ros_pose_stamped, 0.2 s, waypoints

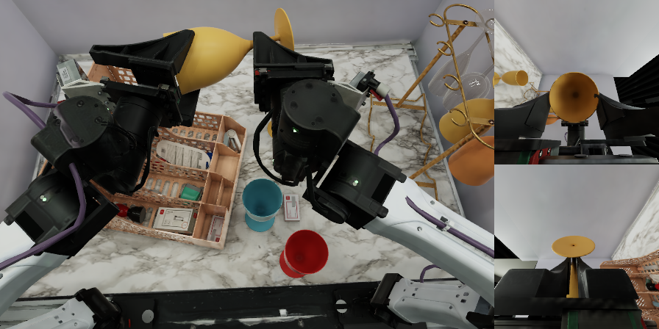R 354 -48 449, 100 -5 -1, -1 -2 -100, 10. L 332 64 446, 97 -26 -1, 1 -1 100, 87. Camera 17 -9 797, 40 -1 -92, -5 -100 -1
right_pose: {position: {x: 0.3542, y: -0.0482, z: 0.4490}, orientation: {x: -0.494, y: 0.511, z: -0.515, w: 0.480}}
right_gripper: {position: 0.0100}
left_pose: {position: {x: 0.3317, y: 0.0641, z: 0.4462}, orientation: {x: 0.565, y: 0.430, z: 0.431, w: 0.557}}
left_gripper: {position: 0.0867}

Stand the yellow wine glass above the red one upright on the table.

right_pose: {position: {x: 0.3542, y: -0.0481, z: 0.4491}, orientation: {x: -0.493, y: 0.511, z: -0.515, w: 0.480}}
right_gripper: {position: 0.0000}
left_pose: {position: {x: 0.3316, y: 0.0639, z: 0.4478}, orientation: {x: 0.561, y: 0.431, z: 0.433, w: 0.558}}
left_gripper: {position: 0.0874}
